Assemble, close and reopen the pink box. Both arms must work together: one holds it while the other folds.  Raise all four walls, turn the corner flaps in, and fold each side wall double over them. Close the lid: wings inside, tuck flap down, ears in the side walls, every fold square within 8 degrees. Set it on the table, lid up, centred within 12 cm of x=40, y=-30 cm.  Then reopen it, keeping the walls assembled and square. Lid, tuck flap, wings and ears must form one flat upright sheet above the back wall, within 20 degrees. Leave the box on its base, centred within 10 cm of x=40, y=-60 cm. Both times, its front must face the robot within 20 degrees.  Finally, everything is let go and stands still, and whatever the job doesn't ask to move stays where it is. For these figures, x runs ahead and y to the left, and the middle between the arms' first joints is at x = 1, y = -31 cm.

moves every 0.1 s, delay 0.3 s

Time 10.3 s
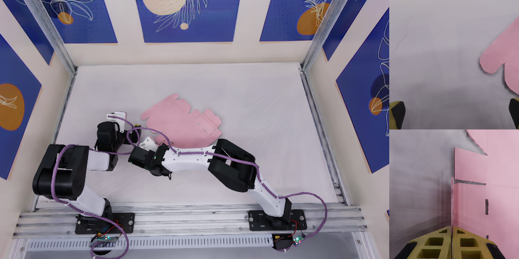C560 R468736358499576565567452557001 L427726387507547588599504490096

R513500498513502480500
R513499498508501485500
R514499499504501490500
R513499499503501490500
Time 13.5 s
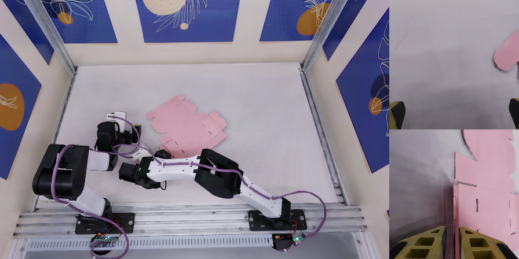C560 R469733354517560578555429544013 L427726387507547588599504490096

R527496508495503498500 L502497498498501500490
R536493521491503505500 L504494495496501500490
R536489523491502508500 L504492495495502500495
R528475528491501516500 L505487496496502501490
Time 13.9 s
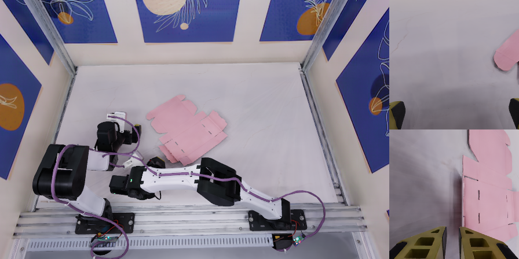C560 R465728344514561578555430545013 L427726387507547588599504490094

R519471527491499521500 L507487497495503501490
R516478522491498518500 L508490496495503501494
R518481523490497518500 L509490495494503501490
R519483525490497519500 L509490494493503501490
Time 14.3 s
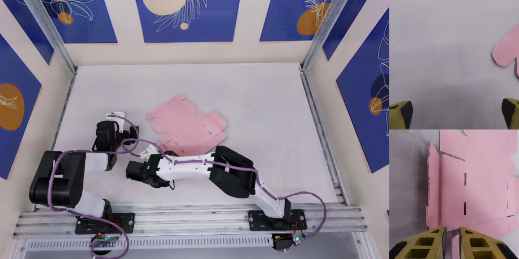C560 R479728351515570570560437549013 L427725385507551586599503490080

R518484520491496517500 L508489495494503501495
R518480523491496518500 L507488495494503501490
R518480523491495520500 L508489494493503501490
R516483518492495518500 L508490494494503501494
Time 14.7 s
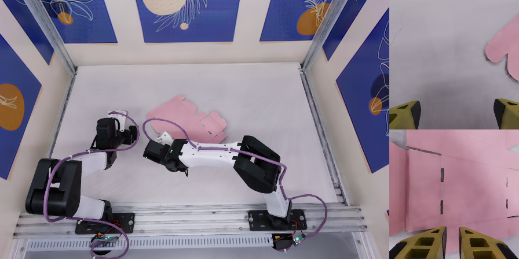C560 R489725357506579561569452554013 L429723383508556583599503488068

R519481521491496518500 L508489493494503501489
R518480521491495520500 L508488492493503501490
R515482517492494518500 L507488494494503501495
R520487519492495519510 L508487494494503501490
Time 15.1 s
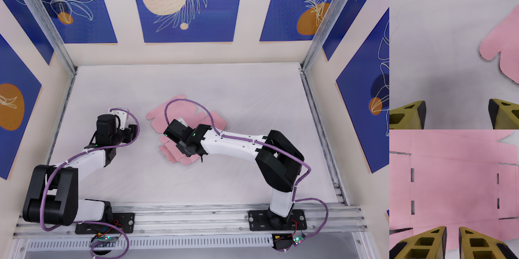C560 R498722365495585552576469557013 L430721382510560579599503486056

R519491520492494520510 L508488492494503501490
R515494515493493518505 L508489492494503501494
R517493518493494519510 L507487492494503500489
R516491519493493521510 L507486492494503500490
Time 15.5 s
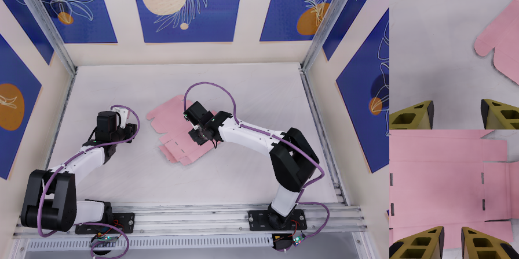C560 R506720372484589542580487558020 L432718380511565575599503484042

R512491516495493520505 L507486493495503500495
R517493519495494520510 L509486492494504500490
R517495520494493521510 L510486491494504500490
R512497517494492519505 L510487491494504500494
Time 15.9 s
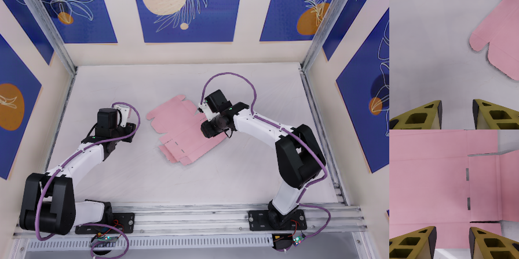C560 R515722378471590532582506557031 L433716378511570571598502482030

R514497520494493519510 L510486490494504500490
R512493519495492519510 L509487490494504500490
R512491517495493519505 L508486491495503500494
R507491509496493514500 L507489492496503500500
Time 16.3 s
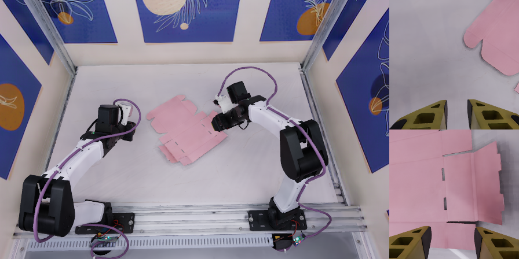C560 R525724384458588524581524553043 L435714377512573567598502480019

R505492505496493513509 L506489492497503499490
R503492503497493512509 L506489493497502499490
R505493504497494512506 L507488494498503499500
R508493504497496511500 L507487496498503499500
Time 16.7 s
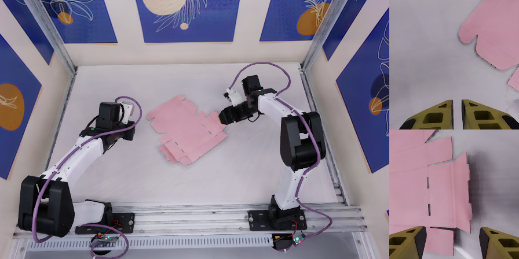C560 R531724391447583518577538552052 L436712375513577563598502478006

R506492503497496510500 L506488496498502499500
R503491502498496509500 L506489496
R502492502498496509500 L507490495499502499500
R504493502498496509500 L506491495498502499500
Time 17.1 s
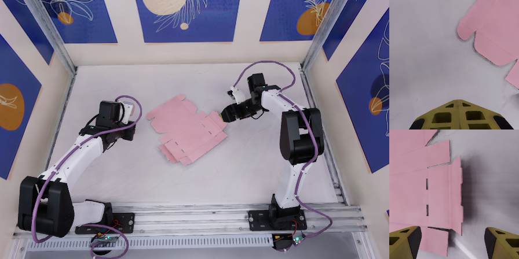C560 R533725394441580514573545552059 L437711374513579561598502478000

R505493502498497508500 L506490496
R502492500499497507500 L505490497
R500491498500497506500 L505491498
R497491498501497506500 L504492497
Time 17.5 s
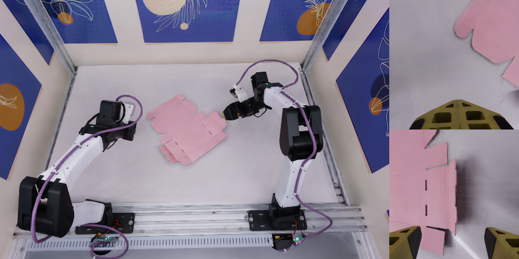C560 R535725395438577512571549551059 L437711374513580559597501477000

R498491499501497506500 L504492498
R498491499501497505500 L503493498
R498491499501497505500 L503494499
R499493499501498504500 L502497499
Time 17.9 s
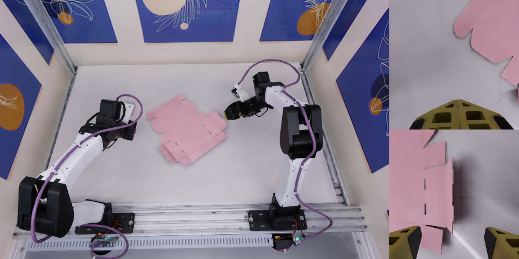C560 R535725395437577511570551550059 L438710373513580558597501476000

R499496499500499503500 L502498500
R500498499
hold
hold
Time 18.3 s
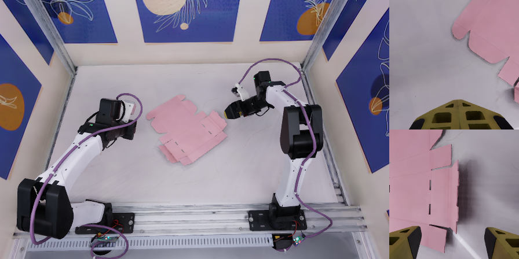C560 R535723395434575510567553552059 L438709373514580559597501476000

hold
hold
R491512502500501500495
R484522503500501500495
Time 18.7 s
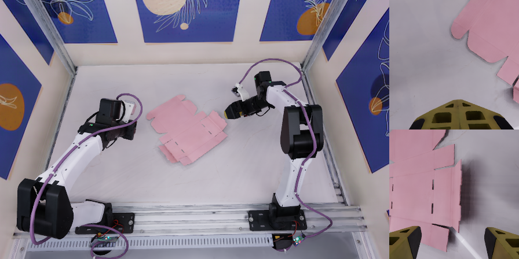C560 R535723395433574509566554552059 L438709373514580558597501475000

R480530503500502500490
R478532502500502500490
R483525502500502500490
R487519505501502499490
R489517505502502499490
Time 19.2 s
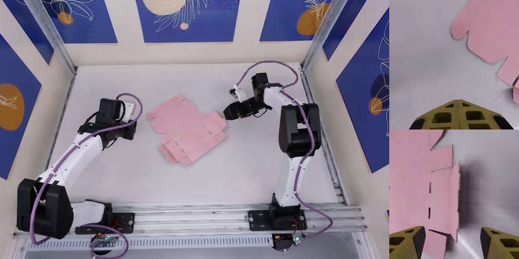C560 R532727395433573509566555552050 L438709373514580558597500476000

R490516503501502499490
R489517501501502499490
R491517501500502498491
R491518500500502498495
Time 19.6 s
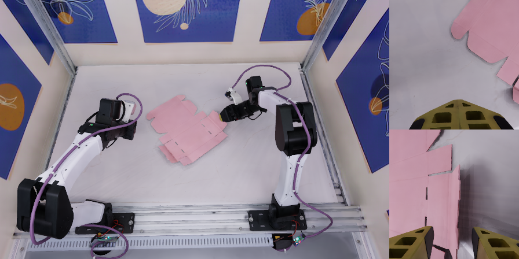C560 R528731396432573509566555552035 L438709373514580558597500476000

R491518500
R493515500
R496513500501502498500
R497511499501502498495
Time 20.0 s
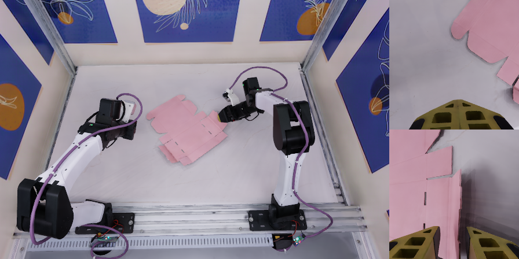C560 R526733397432572509565555551025 L438709373514580558597500476000

R497510498500502497495
R496509497500502497490
R496508496500502497490
R496508497501501497492
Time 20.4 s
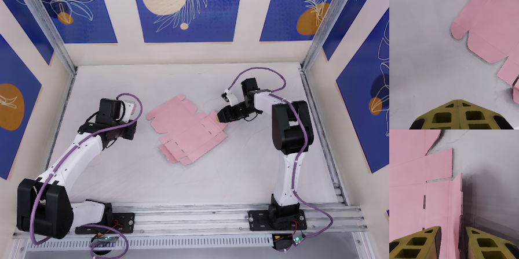C560 R525734397431572509565555552021 L438709373514580558597500476000

R498508497501502497500
R498507499501502497500
R499507499501502497500
R498507499501502497500
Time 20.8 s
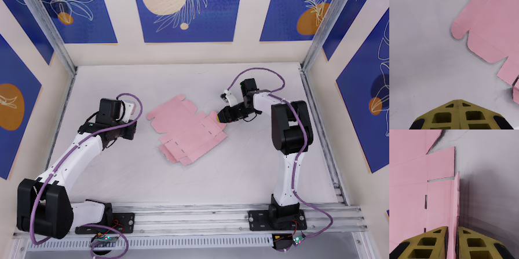C560 R524734396431572509565556551009 L438709373514580558597500476000

R499506499502501497500
R499505499502501498500
R500502501
R500498503
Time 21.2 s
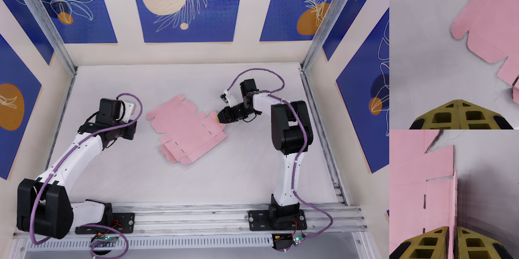C560 R524735396432573509566556551008 L438708373514580558597500476000

R500496503
R500496502
R500496500
R500496500
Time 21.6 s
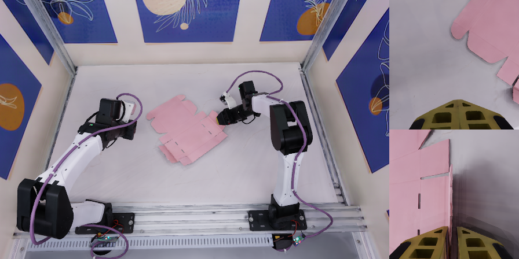C560 R524737396433574510567554550008 L438708373514580558597500476000

R500497500
R500497500
R500497500
R500497500
R500497500
R500498499500500500495
R500500499499500500495
hold
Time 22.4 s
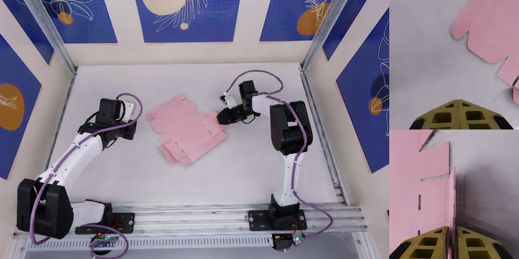C560 R524737396433574511567554551008 L438708373514580558597500476000

hold
hold
hold
R504501491499507500500
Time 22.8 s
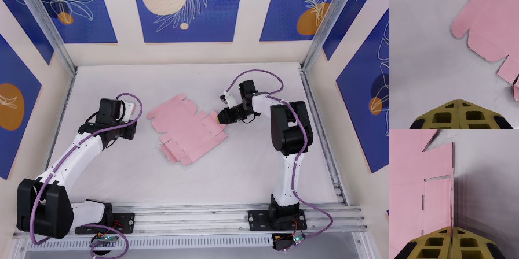C560 R524736396433573511567554551001 L438708373514580558597500476000

R508501484499515500500
R510500478500521500500
R510498483501525499500
R507498488503526499500
R507498491503528499500
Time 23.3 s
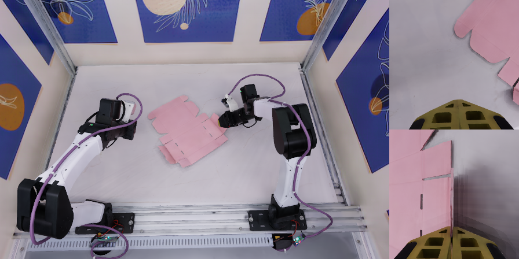C560 R525737390434574514570555545001 L438708373514580558597500476000

R506498493503527499500
R506498496503525500500
R506498500504523500500
R505498505504517500500
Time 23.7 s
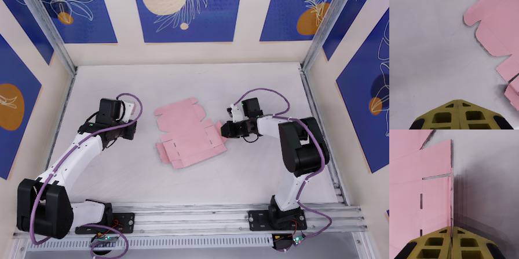C560 R527736380440575527579554528001 L438708373514580558597500476000

R504497506504515499500
R504497506504513499500
R504497503504513499500
R504498502503512499500
